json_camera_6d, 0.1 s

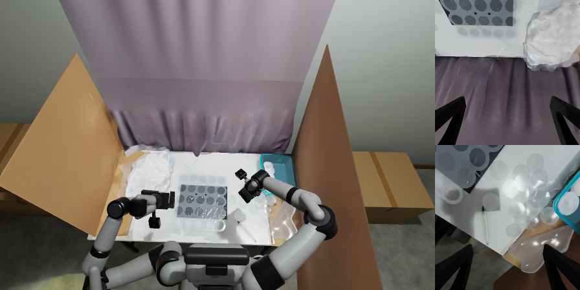R 161 238 1147, -4 41 91, 78 -55 28, 74. L -237 219 998, 7 0 100, -100 -4 7, 89. Camera 1387, 2 -56 -83
{"right": {"position": [0.161, 0.238, 1.147], "rotation": [-0.620, -0.726, 0.299, 0.784, -0.553, 0.283], "gripper": 0.074}, "left": {"position": [-0.237, 0.219, 0.998], "rotation": [-0.042, 0.999, 0.002, -0.997, -0.042, 0.067], "gripper": 0.089}}

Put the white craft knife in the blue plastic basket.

{"right": {"position": [0.162, 0.255, 1.160], "rotation": [-0.627, -0.715, 0.309, 0.778, -0.557, 0.289], "gripper": 0.068}, "left": {"position": [-0.237, 0.219, 0.998], "rotation": [-0.042, 0.999, 0.002, -0.997, -0.042, 0.067], "gripper": 0.089}}
